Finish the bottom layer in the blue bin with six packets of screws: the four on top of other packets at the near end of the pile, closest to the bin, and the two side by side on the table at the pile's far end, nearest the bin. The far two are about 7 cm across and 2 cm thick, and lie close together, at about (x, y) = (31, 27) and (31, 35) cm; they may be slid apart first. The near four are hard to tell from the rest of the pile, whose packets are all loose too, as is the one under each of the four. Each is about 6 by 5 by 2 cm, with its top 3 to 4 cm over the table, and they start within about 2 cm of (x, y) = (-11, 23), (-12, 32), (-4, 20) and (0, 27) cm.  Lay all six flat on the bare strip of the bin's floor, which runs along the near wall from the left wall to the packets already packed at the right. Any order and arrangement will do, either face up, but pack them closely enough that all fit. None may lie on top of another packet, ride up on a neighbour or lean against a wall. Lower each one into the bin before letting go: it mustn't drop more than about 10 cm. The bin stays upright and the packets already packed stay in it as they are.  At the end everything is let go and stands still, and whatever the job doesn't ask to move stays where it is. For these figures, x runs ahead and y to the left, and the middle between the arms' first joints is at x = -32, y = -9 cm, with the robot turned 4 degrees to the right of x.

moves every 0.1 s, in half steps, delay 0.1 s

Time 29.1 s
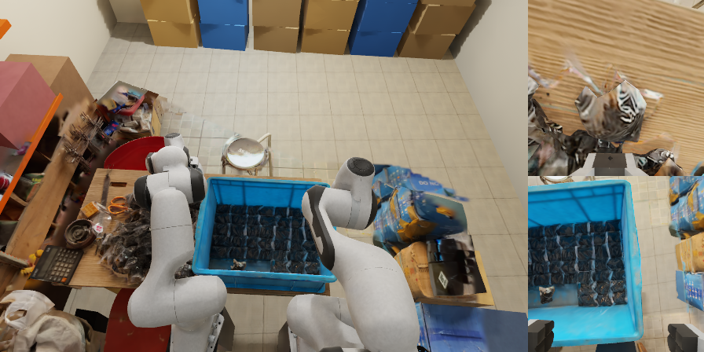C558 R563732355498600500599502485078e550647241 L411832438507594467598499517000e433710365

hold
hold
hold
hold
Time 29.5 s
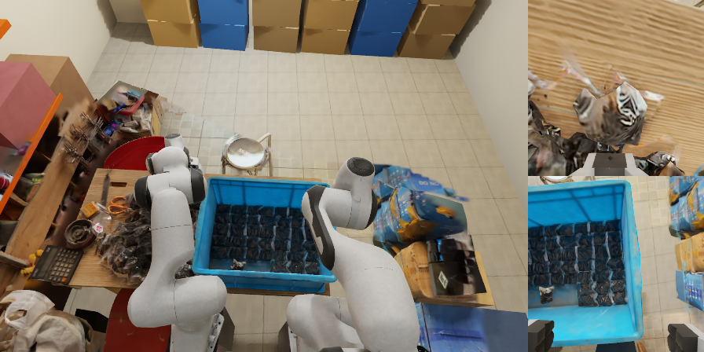C558 R563732355498600500599502485078e550647241 L411833439507594467598499517000e433711365

L500496498
hold
L496506504492500499540
L493516509484500499540
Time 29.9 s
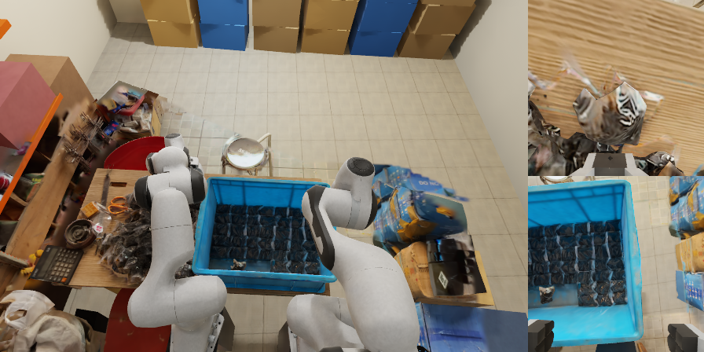C558 R563732355498600500599502485078e550647241 L411833438507594466598499518010e433713365

L491534515486500499540
L491554521492500501540
L493568517498500502532
L495572512500500502518
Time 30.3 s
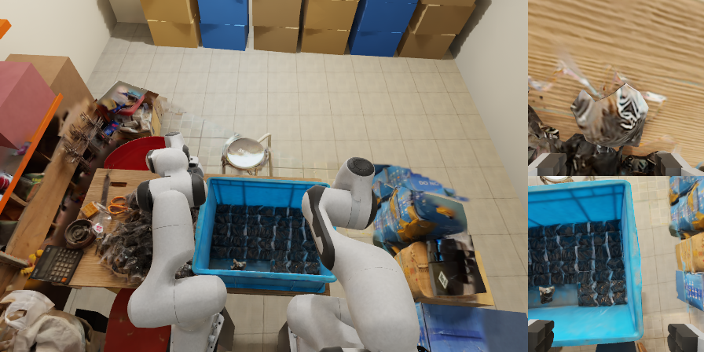C558 R563732355498600500599502485078e550647241 L410837440509591460598498517076e432721365

L495560508
L494546506
L494532504
L496522504
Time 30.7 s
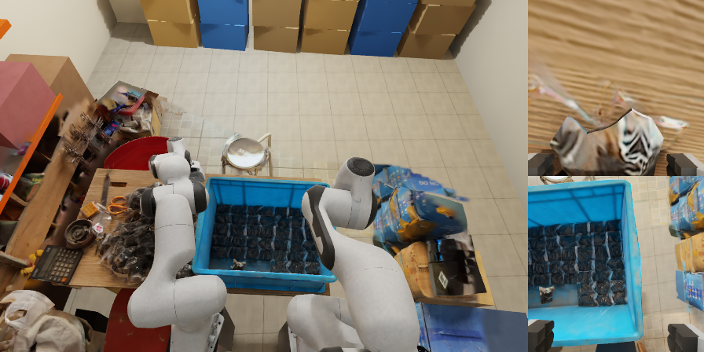C558 R563732355498600500599502485078e550647241 L410846439508591460599498517076e432730365

L496512504
L496506504
L496502504
L496500502
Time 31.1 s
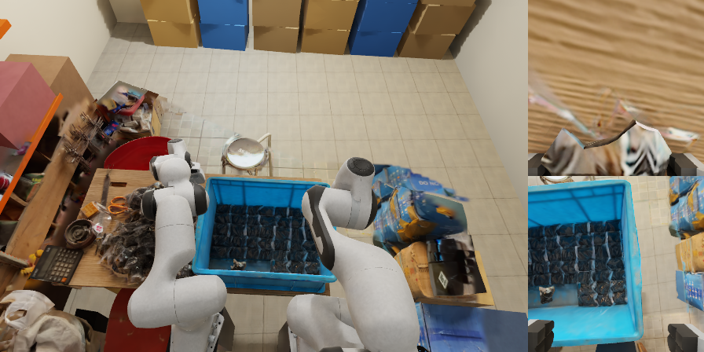C558 R563732355498600500599502485078e550647241 L410847440508591460599498517076e432733364

hold
hold
L498500502500498502494
L498500502500498502494
L500500502500498502489
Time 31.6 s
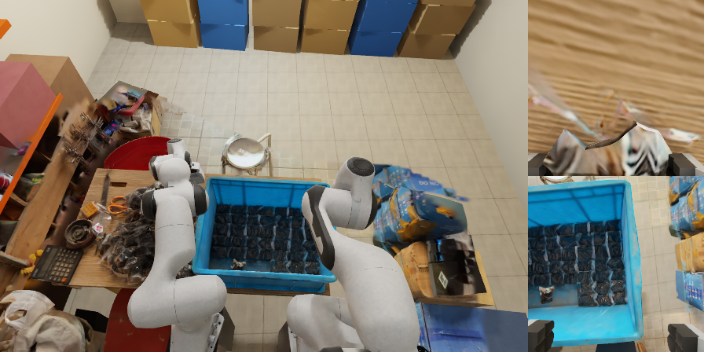C558 R563732355498600500599502485078e550647241 L410847440508591460599498517067e432733364

L500500500500500502489
L500500500500500502494
L500500500500500502489
L500502500500500502489
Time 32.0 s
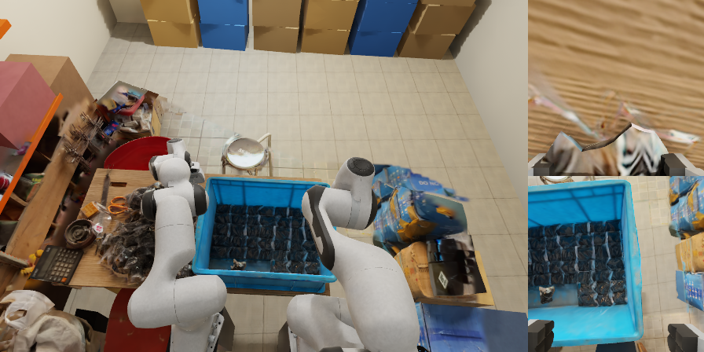C558 R563732355498600500599502485078e550647241 L410847440508591460598499518064e432733364

L500502500500502500494
L500502500500502500494
L500502500500502500494
L500502500500502500504
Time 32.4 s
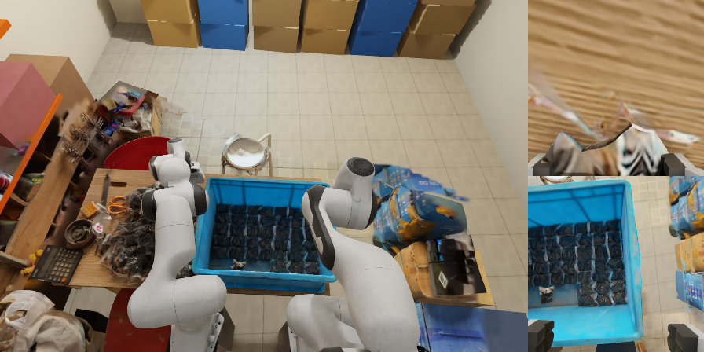C558 R563732355498600500599502485078e550647241 L410847440508591460598499518064e432733364

hold
hold
hold
L500468502
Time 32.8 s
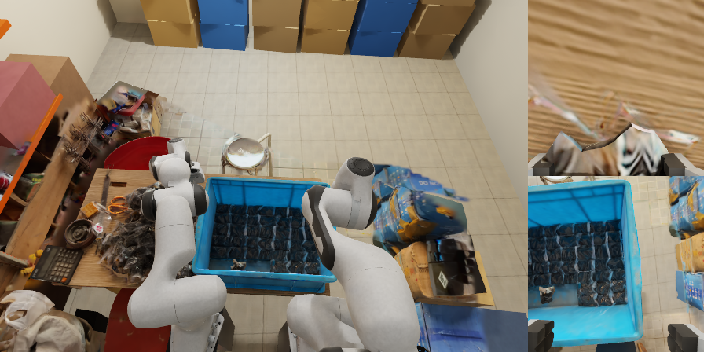C558 R563732355498600500599502485078e550647241 L410847440508591460598499517064e432732365

L498436504
L496382502
L496332498
L495290486496502500500
L498264472494504498500
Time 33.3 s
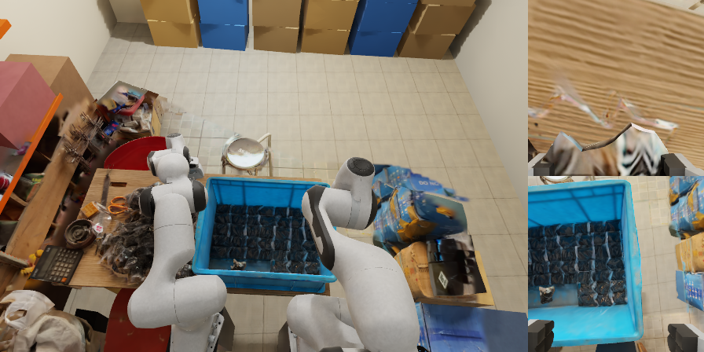C558 R563732355498600500599502485078e550647241 L408834444507592462598500518064e432722365

L501256460494506498500
L503260452494506498500
L515272437494508498500
L525284424494508498500
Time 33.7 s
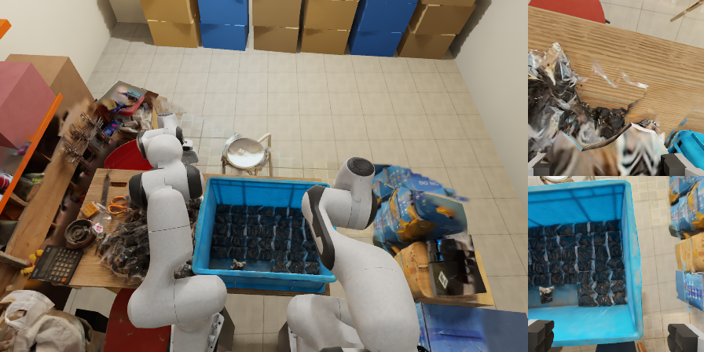C558 R563732355498600500599502485078e550647241 L407801444507592462599500516064e433698361

L558316393494510498500
L589346367494510498500
L621396339494510498500
L639434319494510498500
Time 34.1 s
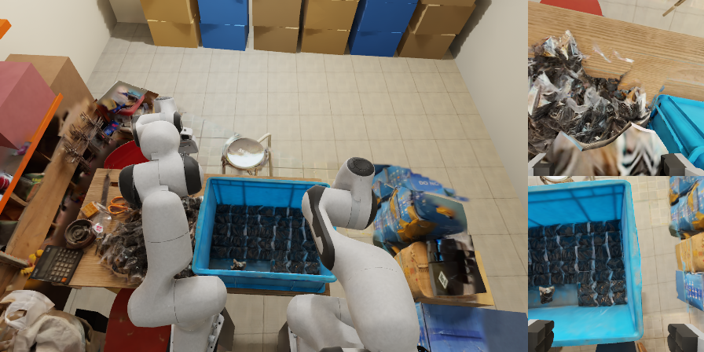C558 R563732355498600500599502485078e550647241 L416777435506591459599499512064e438676352

L649466311498508500500
L650480307
L646484307500504500500
L643480309502504500500
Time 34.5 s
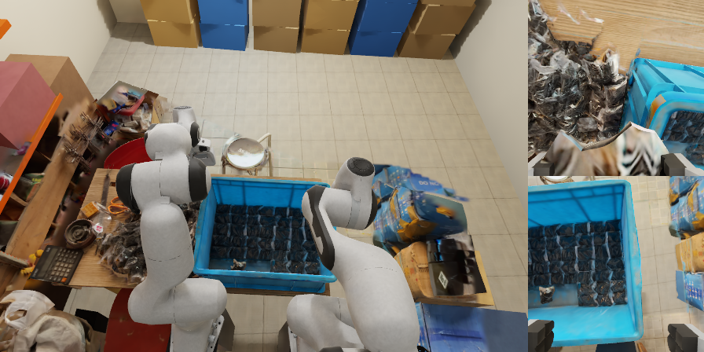C558 R563732355498600500599502485078e550647241 L439775414504590457600499507064e446660339

L641478313502504500500
L639476315504504500500
L639476317
L639478319504500498500
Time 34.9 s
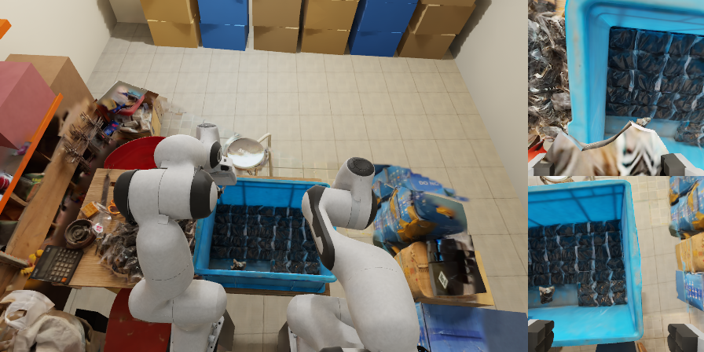C558 R563732355498600500599502485078e550647241 L460775392500590455600501502064e452650325

L637482322504500496500
L635484322504500496500
L628508326504500496500
L618532331504500498500
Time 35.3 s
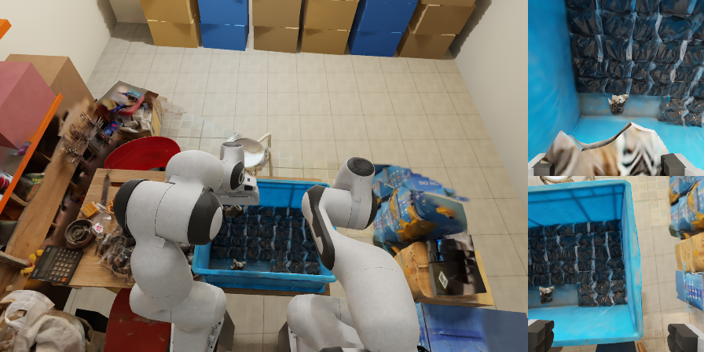C558 R563732355498600500599502485078e550647241 L483774371499589455600500499064e457645314

L593580347
L568620365502498500500
L536658393
L516686415
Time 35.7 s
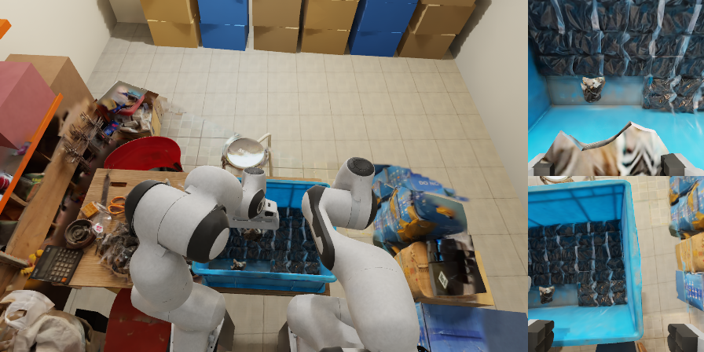C558 R563732355498600500599502485078e550647241 L498786352498591458600500495064e463647315

L505706431494494498500
L503716438494494500500
L504712444494496500500
L506704449494498500500
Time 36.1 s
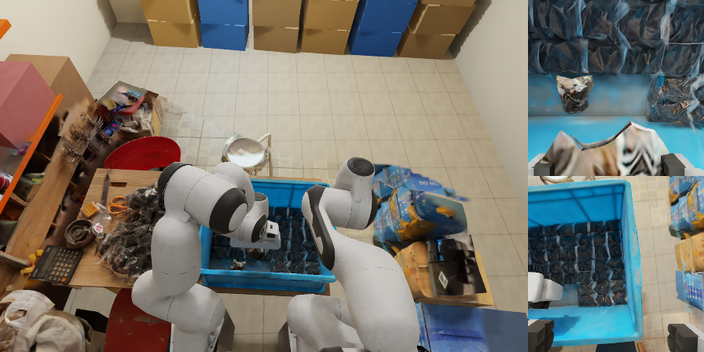C558 R563732355498600500599502485078e550647241 L500814343499591458600499496064e472661334

L503674462
L496648474
L489608489
L484576497
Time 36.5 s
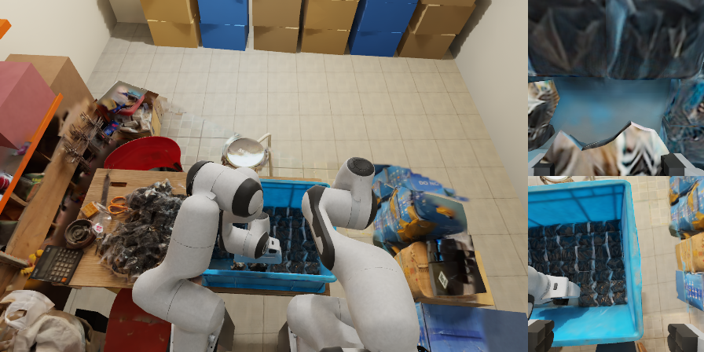C558 R563732355498600500599502485078e550647241 L503838338500589455600498497064e479682350

L482546499
L480530497
L480514497
L478506496
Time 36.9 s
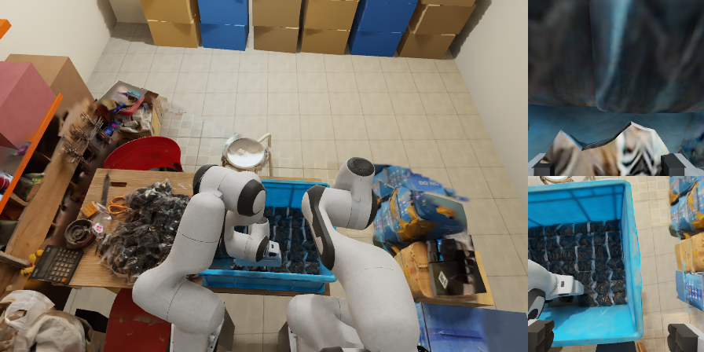C558 R563732355498600500599502485078e550647241 L503845338501589455600498498064e480690354

L478502496
L476500498
L476500498
L476500496
L478500496
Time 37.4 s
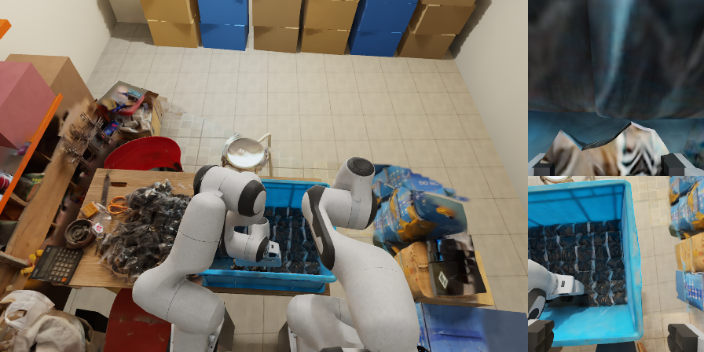C558 R563732355498600500599502485078e550647241 L502845338500590455600498497064e481690354

L483498493
L487496491
L489496491
L489496493
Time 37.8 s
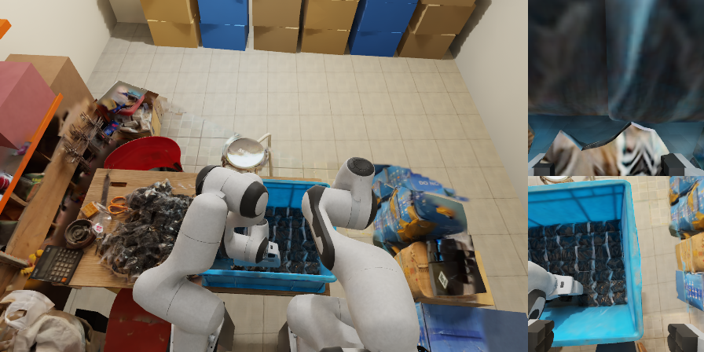C558 R563732355498600500599502485078e550647241 L502846338499590457600499496064e482691354

L492496495
L492496495
L492496495
L492496495498498500515
L494496494498498500515
L494496496498500500512
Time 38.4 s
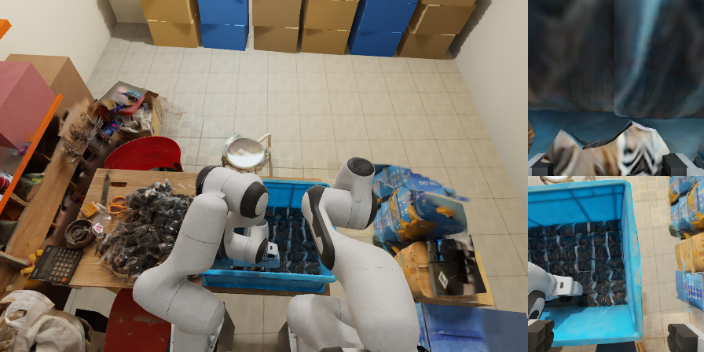C558 R563732355498600500599502485078e550647241 L500846337499590457600499496077e482690354

L500496500
L502496500
L502496500
L490492501
L478490502
L460490501
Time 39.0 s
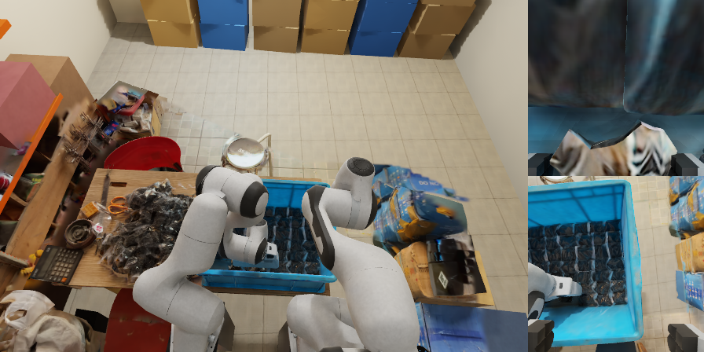C558 R563732355498600500599502485078e550647241 L500846337499590456600499496077e482690354

L444490504
L436490507
L436490509
L438488508
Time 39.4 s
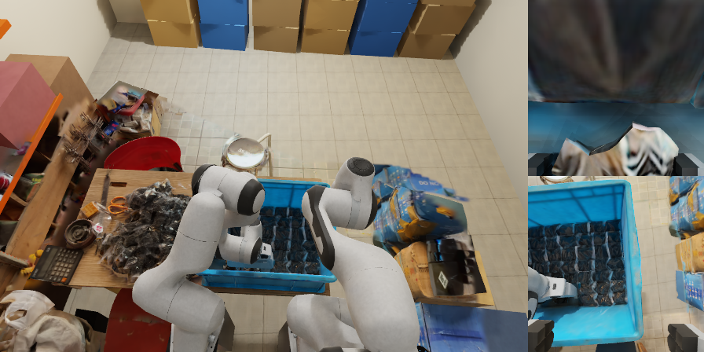C558 R563732355498600500599502485078e550647241 L492846337499589455600500497077e478691355

L440488508
L445486510502502504500
L447484510503506508500
L461480513501512518500
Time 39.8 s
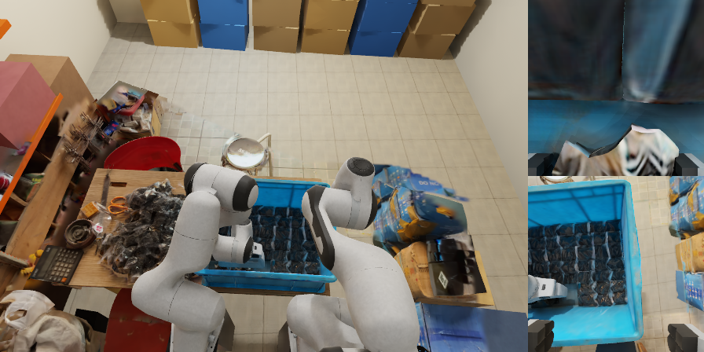C558 R563732355498600500599502485078e550647241 L482846337498589455600501497077e476690356

L475474514500518526500
L489470513498522534500
L501468514499522538500
L501470516501520538500
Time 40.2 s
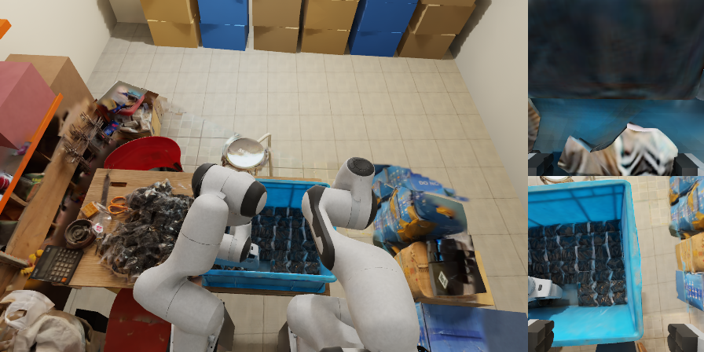C558 R563732355498600500599502485078e550647241 L477844337482587454598514489077e484688351

L495474516501518536500
L481482515500512526500
L467488516501506516500
L461494515501502508500
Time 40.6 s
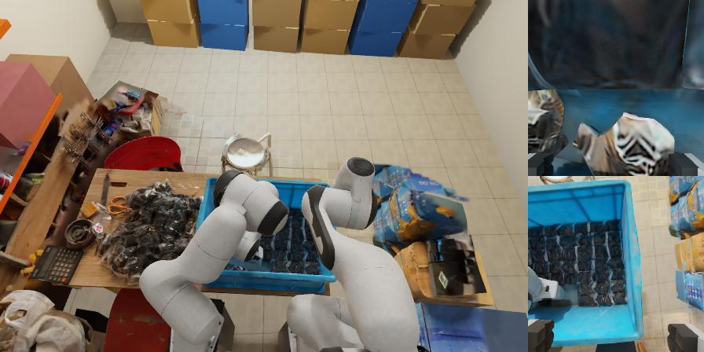C558 R563732355498600500599502485078e550647241 L475841338466584457594528481077e496686343

L455496511
L466498506
L480498501
L492500501
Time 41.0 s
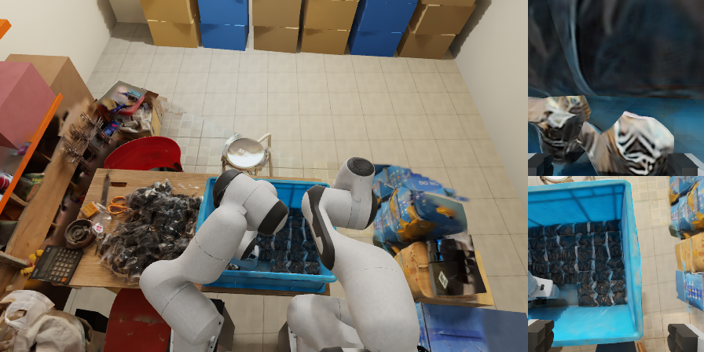C558 R563732355498600500599502485078e550647241 L470841340465583457594530482077e496686343

hold
hold
hold
hold
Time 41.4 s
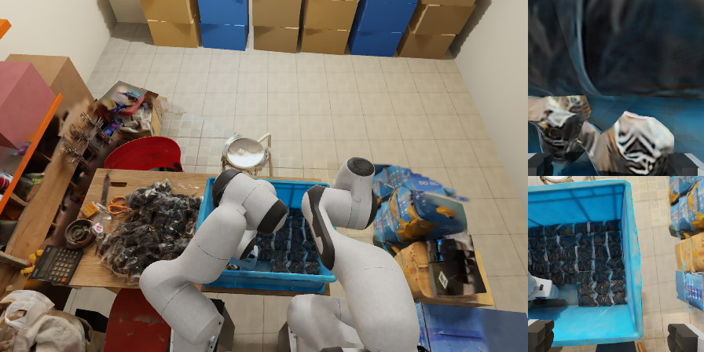C558 R563732355498600500599502485078e550647241 L470841339465583457594529481077e495686343

hold
L510476503
L520450505
L531414512502478496500
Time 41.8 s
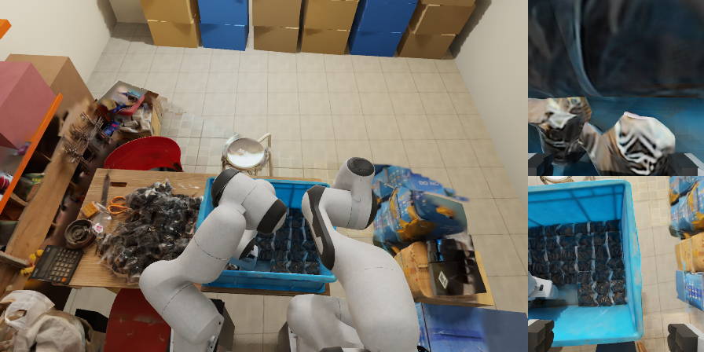C558 R563732355498600500599502485078e550647241 L470840340465583457593529480077e493684343

L537380517501458492500
L538352525503428484500
L536338531506404475500
L531334534510390471500
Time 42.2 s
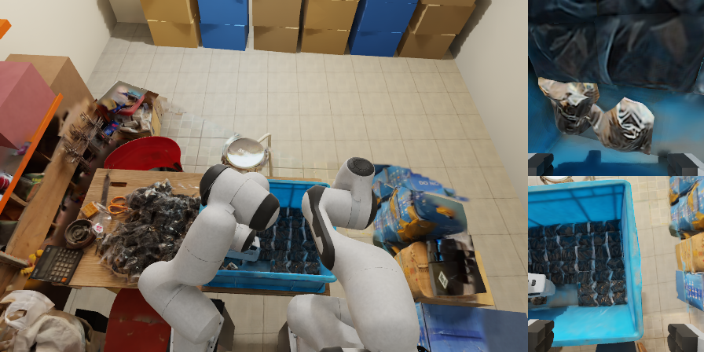C558 R563732355498600500599502485078e550647241 L474826344480585452596526506077e484671339

L526334532512384471500
L526338530514382475500
L530340528516384477500
L534342528521386480500
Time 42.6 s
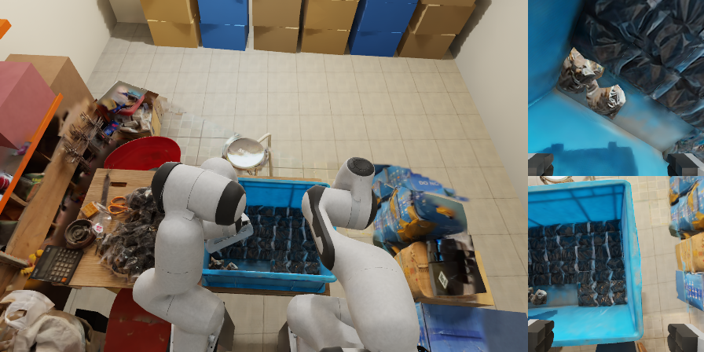C558 R563732355498600500599502485078e550647241 L476805352519589459578512562077e465653327

L536342527523386482500
L506344532523388486500
L475344538525390488500
L419372540523412490500
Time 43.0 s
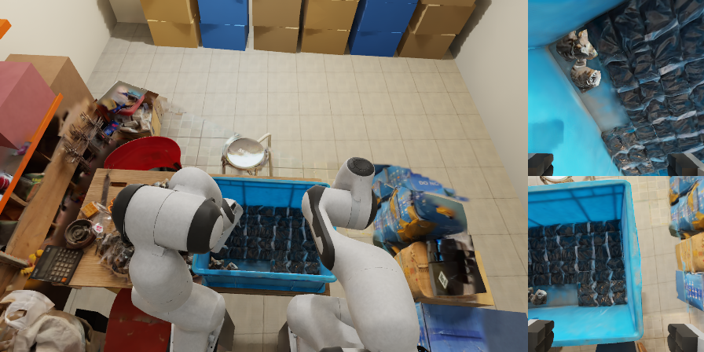C558 R563732355498600500599502485078e550647241 L476786359538591486533500595077e454642306

L374398537519432491500
L342434532513458491500
L328462529506478494500
L328480529501490492500
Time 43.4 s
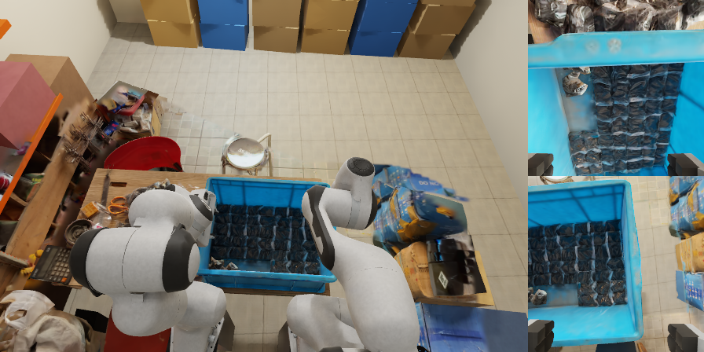C558 R563732355498600500599502485078e550647241 L453774364540591506504491600077e446639289

L330488534501498492500
L332510540502500494500
L333536544
L360594536498498496500
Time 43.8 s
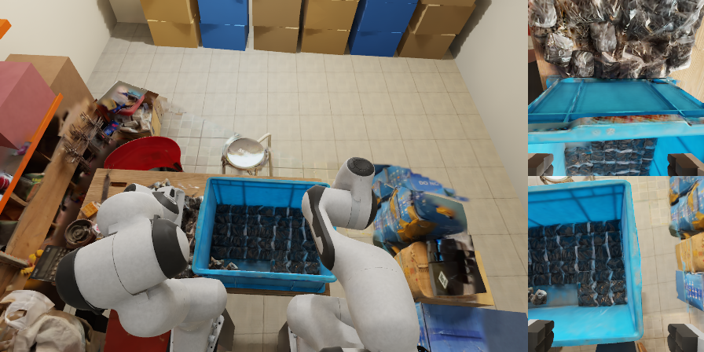C558 R563732355498600500599502485078e550647241 L427772366541590512499487599077e442640292

L390644528496496496500
L437688519496492496500
L469714512496490498500
L489718509496490500500
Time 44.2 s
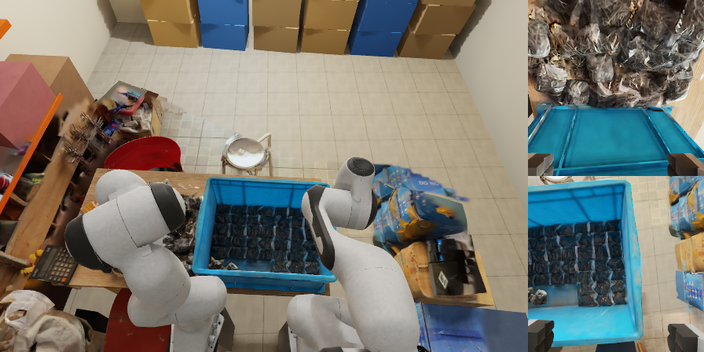C558 R563732355498600500599502485078e550647241 L413790366542590515493486599077e437647315

L499712510498488500500
L499682516500490500500
L497654520504490500500
L496612526506492500500
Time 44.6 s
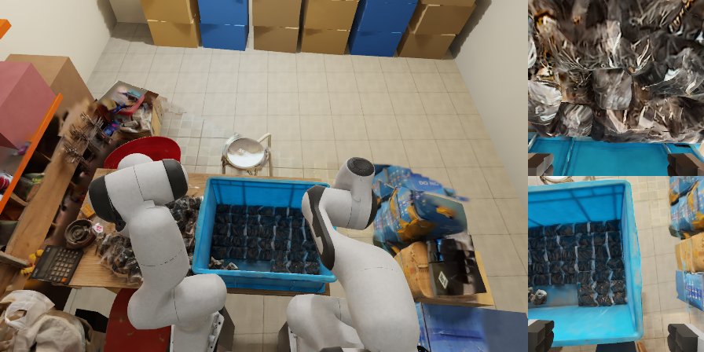C558 R563732355498600500599502485078e550647241 L414817363540590514487490599077e431663339

L496582528508494499500
L496548532508496499500
L500526532508498499500
L502514532508498499500
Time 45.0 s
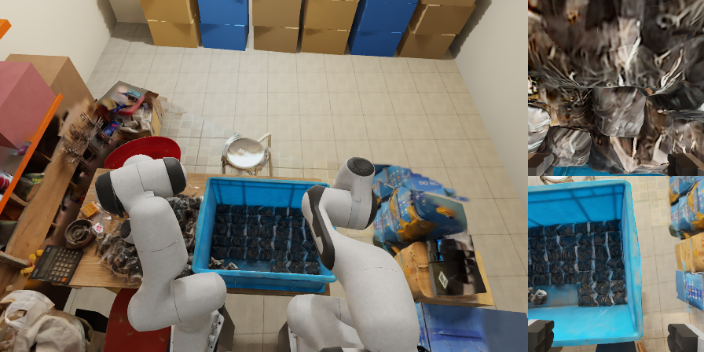C558 R563732355498600500599502485078e550647241 L413826362540590515485490598077e427671347

L504510530508498499500
L506510528508498499500
L506510528508498499500
L506510524506500500500
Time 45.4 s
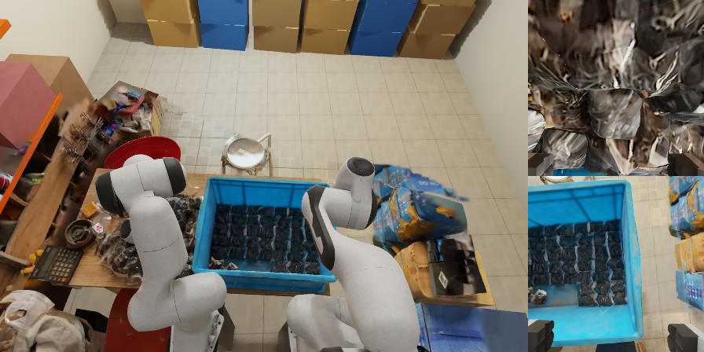C558 R563732355498600500599502485078e550647241 L413826364540590517484489598077e427672347

L503510516
L500508506
L500506500
hold
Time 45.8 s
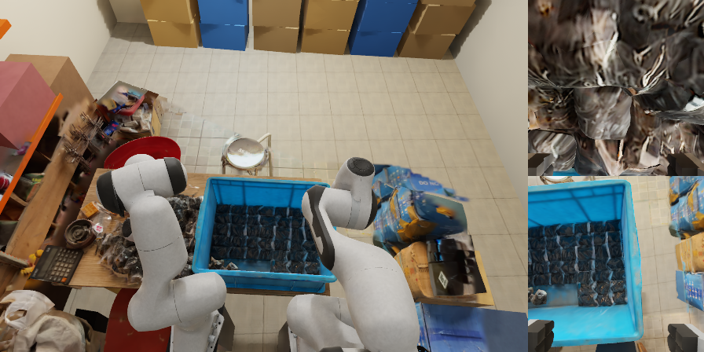C558 R563732355498600500599502485078e550647241 L413827366540590518485487598077e427673348

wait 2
L500496502
L498496500
L498496500
L498496500
L498496500
L500496500
L500496500
L500496500
L500496500
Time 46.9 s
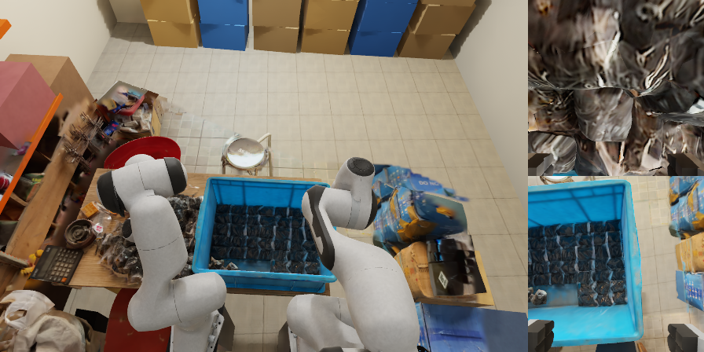C558 R563732355498600500599502485078e550647241 L413828366540590518484487598077e427674349

L500496500
L502496500
L502496500
L508520499502502500494
L514542501502504500494
L514560499500504500489
L514578499498502500493
L508582499496502500491
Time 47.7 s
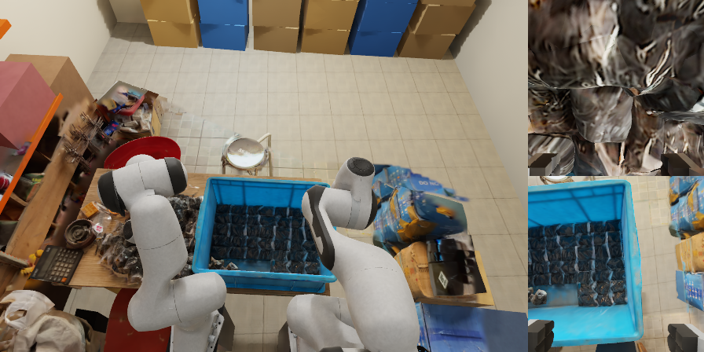C558 R563732355498600500599502485078e550647241 L415831366540589519486485598053e427676350

L504580500496502500506
L502568500
L500558500
L502542500
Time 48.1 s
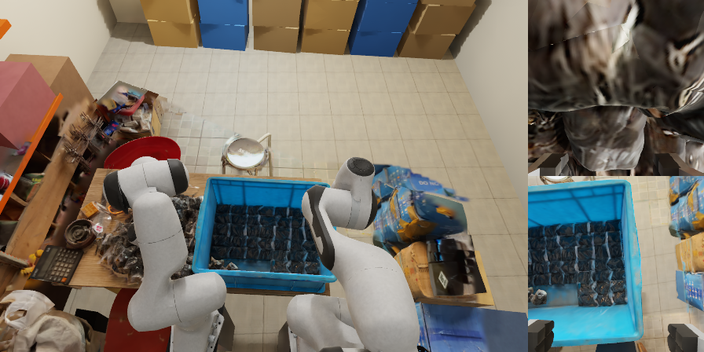C558 R563732355498600500599502485078e550647241 L415838366541590518487486598057e426683354

L502530500
L502522500
L502518500
L504518500
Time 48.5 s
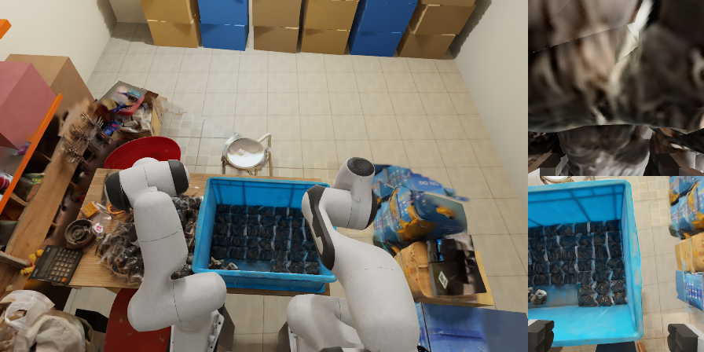C558 R563732355498600500599502485078e550647241 L415840366541590518487486598057e425685355

L504518500
L502516500
L500512500
L498506500
